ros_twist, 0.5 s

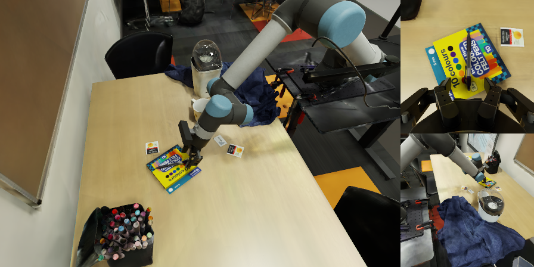R 791 257 52, 44 0 -90, 0 -100 0, 63. Camera 855 756 820, -15 -61 -78, -97 25 -1

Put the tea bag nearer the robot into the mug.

twist: {linear: {x: 0.000, y: 0.001, z: 0.012}, angular: {x: 0.00, y: 0.00, z: 0.00}}
gripper: {position: 0.064}
